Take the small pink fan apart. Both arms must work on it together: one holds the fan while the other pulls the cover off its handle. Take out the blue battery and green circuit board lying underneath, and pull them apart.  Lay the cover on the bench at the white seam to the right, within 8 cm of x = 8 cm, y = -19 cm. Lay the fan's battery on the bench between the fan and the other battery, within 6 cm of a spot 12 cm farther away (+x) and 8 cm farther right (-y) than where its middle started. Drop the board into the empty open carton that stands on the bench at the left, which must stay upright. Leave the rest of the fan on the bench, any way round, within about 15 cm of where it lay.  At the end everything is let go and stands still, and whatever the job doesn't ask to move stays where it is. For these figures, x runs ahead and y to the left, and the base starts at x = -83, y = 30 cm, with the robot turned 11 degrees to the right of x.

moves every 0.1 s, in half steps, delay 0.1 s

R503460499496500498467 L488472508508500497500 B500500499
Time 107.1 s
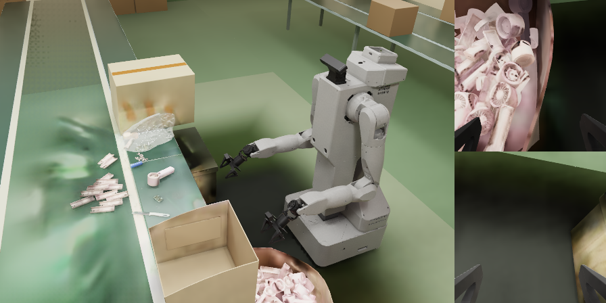C535 R490883747424562481464483592090e634854794 L545882608430561463463512592089e681854674 E500533

R504414502493500497466 L480448522516500492500
R502396501491500501479 L472434521516500493500
R499406504492502503500 L468432520512500496500
R502430501494500500500 L478456521513502494500
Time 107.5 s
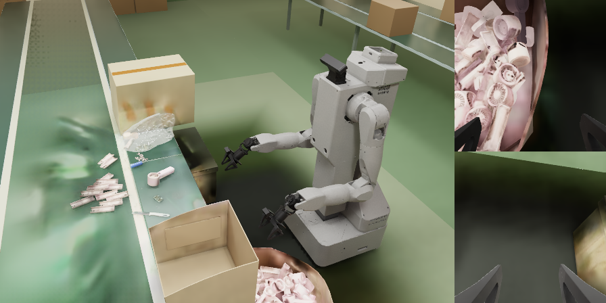C535 R491870746425562478463488592054e633854794 L542873610433567468462507592089e676854672 E500533

R504444501 L484466517511502494500
R502442501496502500500 L491470516509504489500e542448284
R500440504496502500500 L497462501506500485500e525428310
R501424503494500500500 L491448507507502481500e506412298
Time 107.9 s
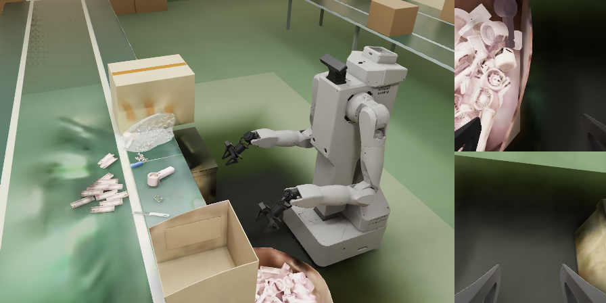C535 R492860747426563477463491593056e631853795 L538869614433569472462500593089e676851659 E500533

R504414500494500498500 L482434517508504480500e486404300
R504396506498500499500e385432710 L477426519508506475500e463400293
R501386518e362430720 L475418514507508473500e441402293
R505384515e356428707 L475416514503510471500e429394297
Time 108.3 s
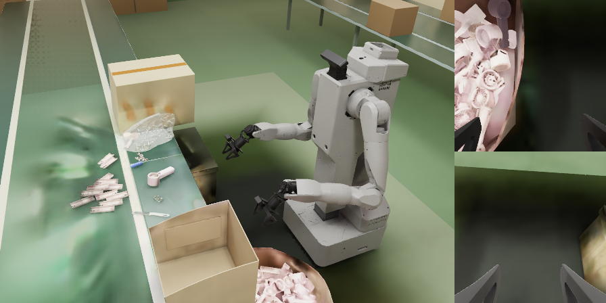C535 R492849745426562473463497593056e626846805 L534859618437575477464498593089e674838638 E500533

R512374507e356414690 L475406514501514470500e419376310
R514366508505496498500e364400672 L478400513500516472500e421360328
R513362510507496499500e370394652 L480400507499514471500e420356345
R514372512509496499500e379394634 L481406505499514471500e420322336
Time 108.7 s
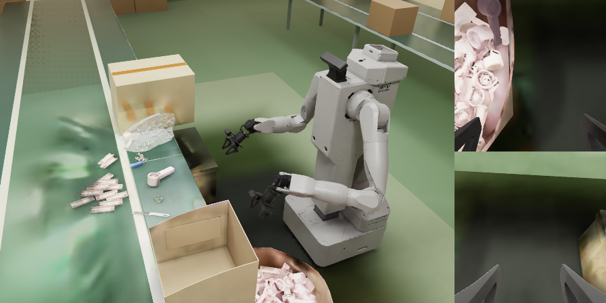C535 R492839745426562472463498593056e614841822 L530851621443580482468498595089e666829619 E500533

R515384510511494500500e390398617 L482412508498514473500e417300337
R514390508511494500500e399402600 L483412506499514471500e414286344
R511396509510494502500e411408583 L484410502499514471500e411274356
R506400507509494504500e418414568 L484406498497514469500e406264365
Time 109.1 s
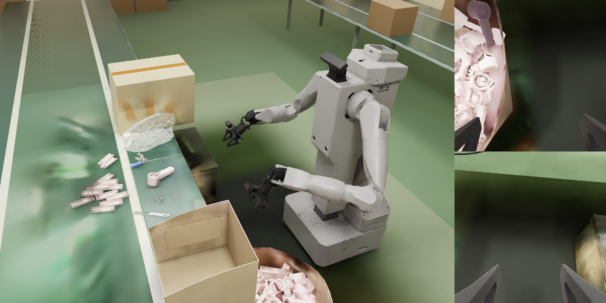C535 R494826745428564472461495592056e600829836 L526844626447584487475499597089e658816606 E500533

R504410506509492506500e431422554 L482400497498514467500e401254376
R500422504509492506500 L481396499496514466500e397244387
R499436504507494505500 L479392498497514464500e394238399
R507450494506492502500e458442530 L475384503498512462500e384228412
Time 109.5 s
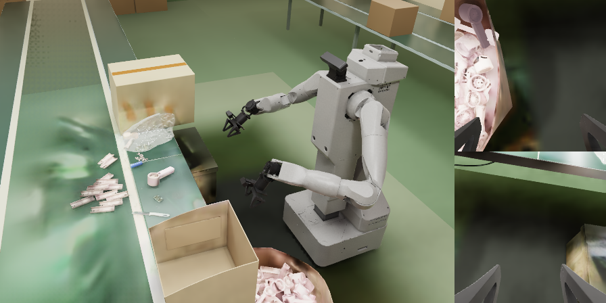C535 R494810746428564472457490590056e588816845 L523838629450586490480500598089e651803599 E500533

R509452493506492502500e455432536 L469376507498512462500e379220425
R503456499506492502500 L459370520498510462500e366208442
R500462494503490503500 L454364533500508461500e355196459
R506486490502490501500e477450525 L456370530499504465500e365212467
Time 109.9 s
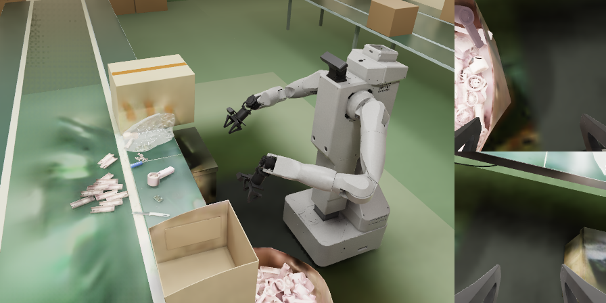C535 R496803745430565470451487586056e582806850 L520833634455589493485500599089e643792594 E500533

R515502480501490498500e484432530 L450368544499500465500e363232486
R513492479503488499500 L443368557500502472500e364242501
R494472504502500505500 L461390527498498473500e391270497
R501478498499498502500e493428519 L456398540497496475500e392294510
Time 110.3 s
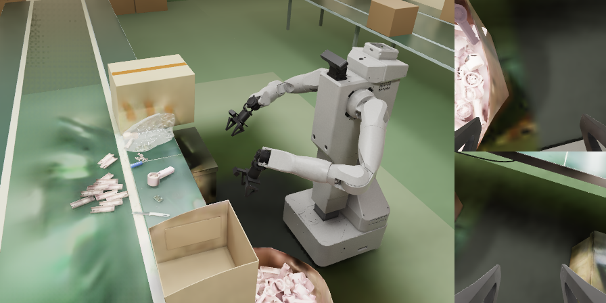C535 R499805740434567465444488582056e580797854 L517826638461592496488500599089e635777593 E500533

R510492485498494499500e490418520 L454416544496494477500e399322522
R516494476501488496500 L455430559498496484500e400344533
R495468491 L459444553498494484500e417372535
R506478481498494499500e494432500 L457454563499498493500e425404541
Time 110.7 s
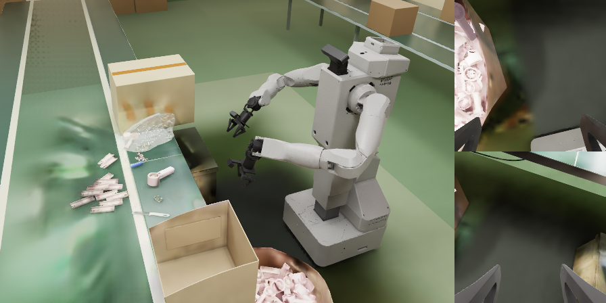C535 R501806737437567462440489579056e579786856 L513817643469595496486500599089e625757594 E500533

R511488483e495430502 L474466548498498495500
R513486479499494497500 L486474546501498496500
R500472483499494504500 L496492542502498490500
R509482471498490499500 L490494546502500494500
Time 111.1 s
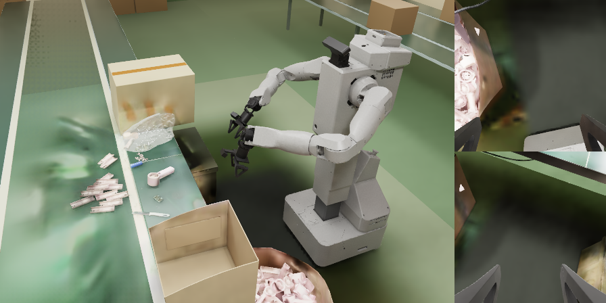C535 R503806734439568459437490577056e579776855 L506809652470595495484500599089e614744601 E500533

R513490477499494497500 L497494540500498494500
R513492473499494497500e496442490 L497494546499498491500e472460532
R515492469499492497500e494434487 L495492550499496491500e467454539
R515482463496488499500e497438481 L490488558501494492500e465454544
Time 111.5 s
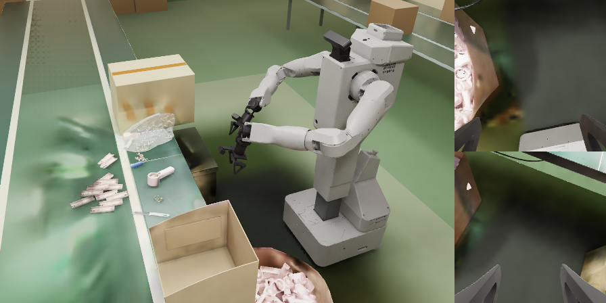C535 R506808729444570455432493573056e579770853 L504808658472596495482500598089e610739605 E500533

R503470465495492502500e503448477 L491484565501496492500e464454548
R513482462496490499500e506454474 L491488565503500493500e465456550
R516488470497492497500e509454478 L498492542499496491500e472454543
R511486472497494497500e510454476 L498494542499496491500e474454543
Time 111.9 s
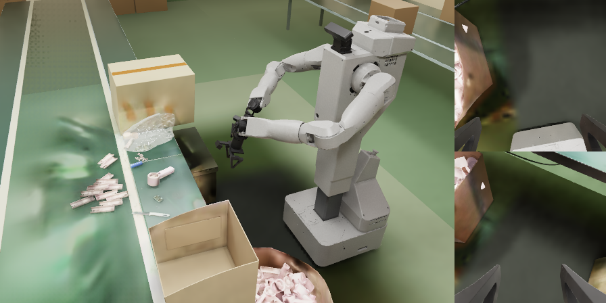C535 R508807723448569450427495568056e577762851 L500806667473596496481499598089e604734612 E500533

R515488469497492497500e509456473 L495490550499496491500e472454549
R519490463497490497500e509458471 L492488557499496491500e469456555
R519488463497492497500e510458470 L496488559501496492500e471456555
R515488469497494497500e511456472 L499490551500498494500e477456553
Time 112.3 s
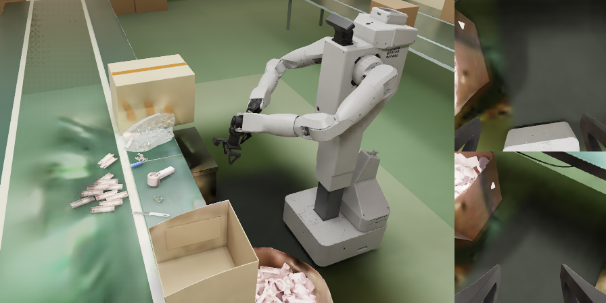C535 R510807718452570446424497564056e577757847 L497804674475597495477499597089e600728619 E500533

R508486480e510466480 L504498534499498493500e485468537
R509488484498496499500e508480486 L503496525e490478526
R512490486 L503494525
R510492485498496499500 L503498525501500496500
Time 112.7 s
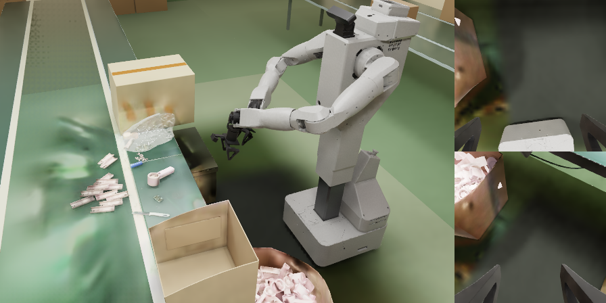C535 R512807715455570444421499562056e578752844 L496802680477597495476500597089e597724625 E500533

R509496484e500490489 L504504523
R508494486500496500500 L505504526
R509492484 L504500527
R509494484498496499500 L502502522
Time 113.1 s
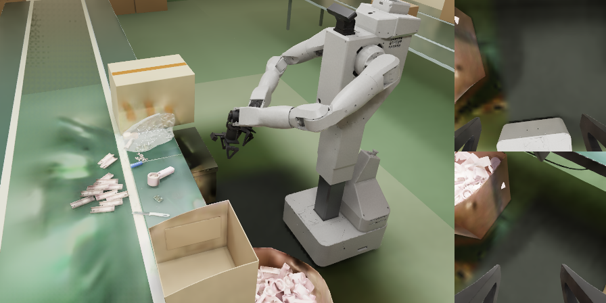C535 R513807713456570443420499560056e578751842 L496802682478597495475500597089e596722627 E500533

R504492489 L504504517
R500492494 L506504511
R499494497 L506506507
R499494497 L506506507
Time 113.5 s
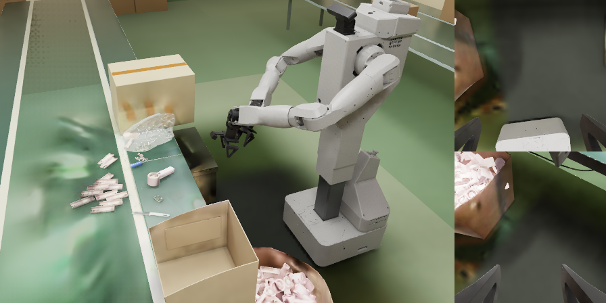C535 R514807712458570442419500559056e578751842 L495801684478597495476499597089e595722628 E500533

R499494497 L508506507
R501496496 L508506507
R501496496 L506506507
R501496498 L503502503
L503500503
hold
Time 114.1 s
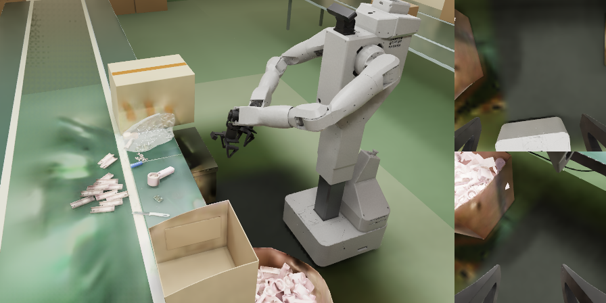C535 R514807711458570442419500559056e578751842 L496802684478597495476499597089e595723629 E500533

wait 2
L501498498500500500500 B505500500
B510499500
B515499500
B519499500
B520498499
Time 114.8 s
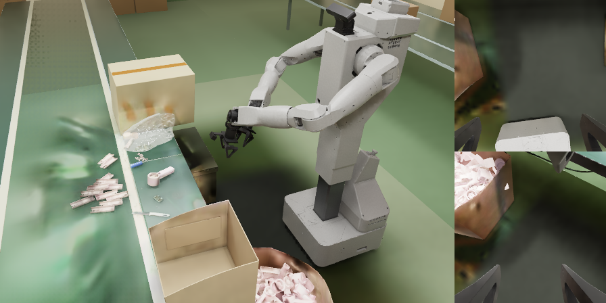C535 R512807711458570442419500559056e577751841 L494802684478597495476499597089e593723628 E500533

B520498500
B520498500
B520498500
B520497500
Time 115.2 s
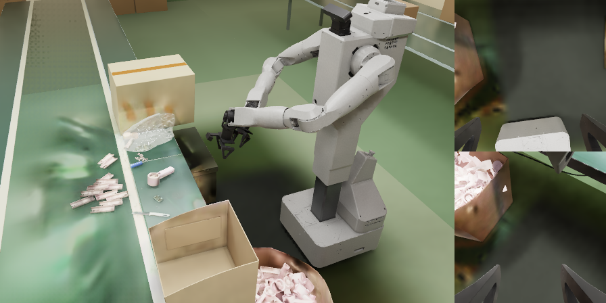C535 R508807709458570442419500559056e572751839 L489802682478597495476499597089e589723626 E500533

B521497500
B521497500
B521497500
B521498500
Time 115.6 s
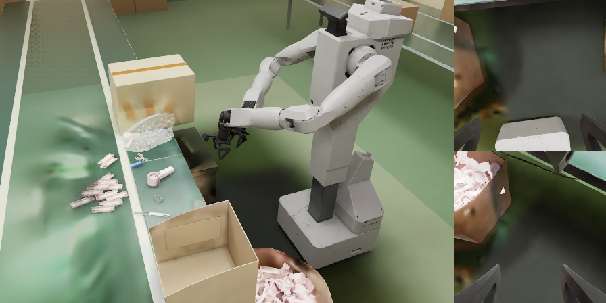C535 R503807707458570442419500559056e567751838 L485802681478597496476499597089e584723625 E500533

B520498500
B520498500
B520498500
B520497500
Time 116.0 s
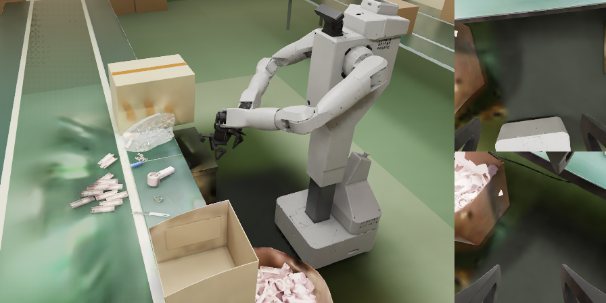C535 R498807706458570442419500559056e562751836 L480802679478597496476499597089e579723623 E500533

B520497500
B520497500
B520497500
B520498500
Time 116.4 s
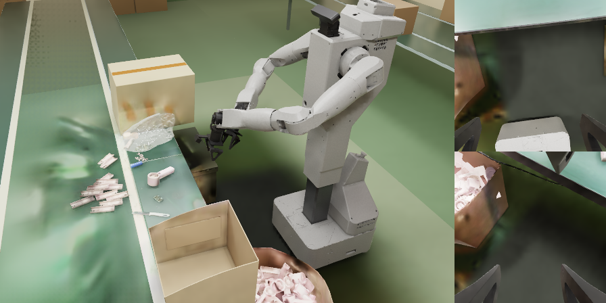C535 R493807704458570442419500559056e558751835 L475802677478597496476499597089e574723622 E500533

B520498500
B520498500
B521498500
B521497500
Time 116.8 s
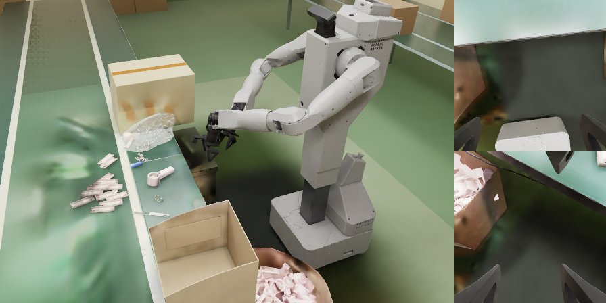C535 R489807703458570442419500559056e553751833 L470802676478597496476499597089e570723620 E500533

B521497500
B521497500
B520497500
B520498500
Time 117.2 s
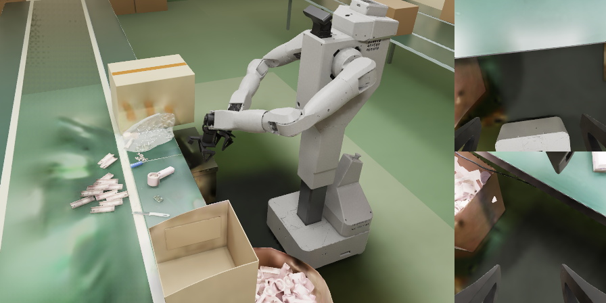C535 R484807701458570442419500559056e548751832 L466802674478597496476499597089e565723619 E500533

B520498500
B520498500
B520498500
B520497500
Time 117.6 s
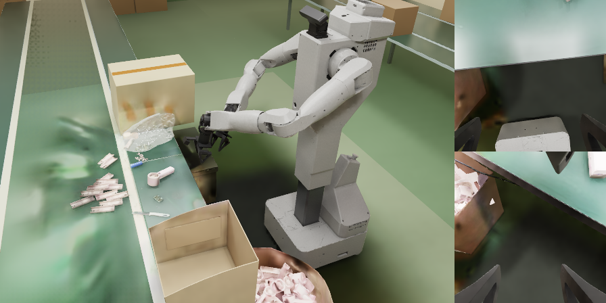C535 R479807700458570442419500559056e543751830 L461802673478597496476499597089e560723617 E500533

B520497500
B520497500
B520498500
B521498500
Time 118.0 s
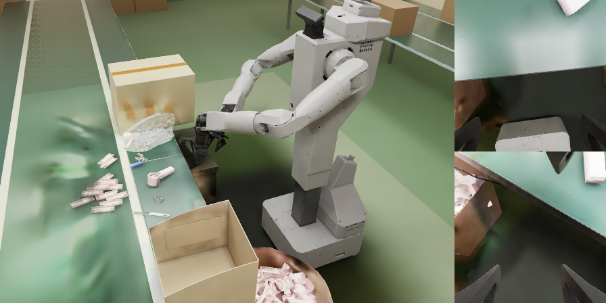C535 R474807698458570442419500559056e539751828 L456802671478597496476499597089e555723616 E500533

B521498500
B521497500
B520497500
B520497500
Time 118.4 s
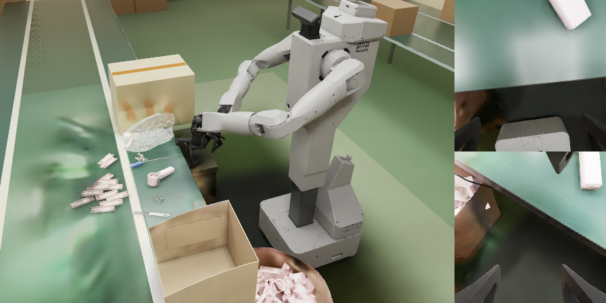C535 R469807696458570442419500559056e534751827 L451802670478597496476499597089e551723614 E500533

B520498500
B520498500
B520498500
B520497500
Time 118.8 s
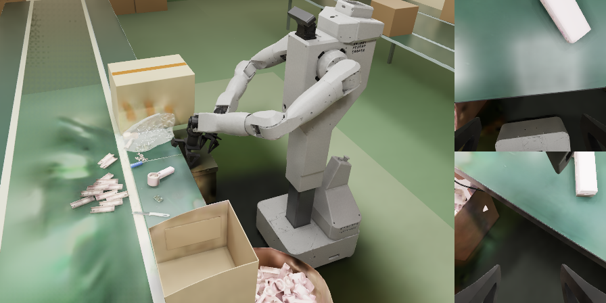C535 R465807695458570442419500559056e529751825 L447802668478597496476499597089e546723612 E500533

B520497500
B520497500
B521498500
B521498500
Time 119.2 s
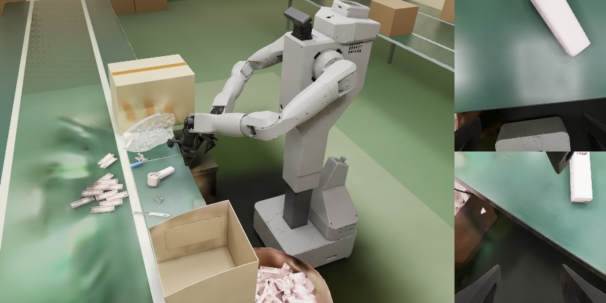C535 R460807693458570442419500559056e524751824 L442802667478597496476499597089e541723611 E500533

B521498500
B521497500
B520497500
B520497500
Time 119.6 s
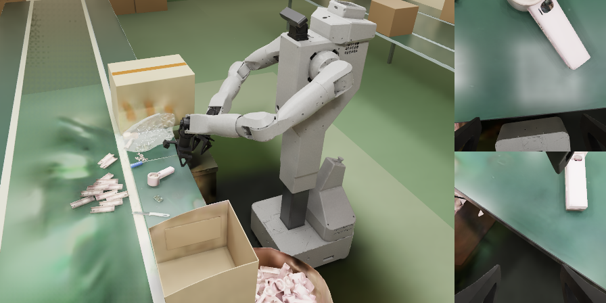C535 R455807692458570442419500559056e520751822 L437802665478597496476499597089e536723609 E500533

B520498500
B520498500
B520498500
B520497500
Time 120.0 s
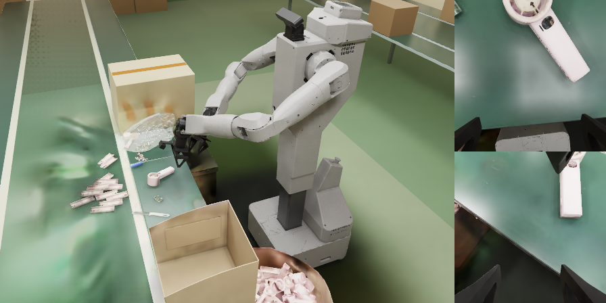C535 R451807690458570442419500559056e515751821 L432802663478597496476499597089e532723608 E500533

B520497500
B520497500
B521498500
B521498500
